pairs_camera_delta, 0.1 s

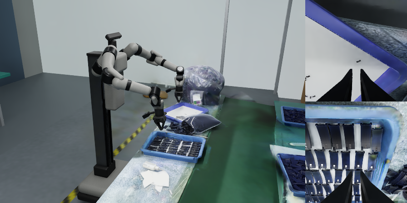R 55 168 1691, 12 94 31, 28 -34 90, 11. L 216 -4 2227, 0 94 35, 17 -34 92, 11. Camera 836, 0 -94 -34

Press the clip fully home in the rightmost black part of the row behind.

R: position x=-9 y=-3 z=-35 rotation rx=-0.2 ry=+1.6 rz=+1.9 grip=+1 | L: position x=+1 y=+0 z=-2 rotation rx=+0.0 ry=+0.0 rz=+0.3 grip=+1
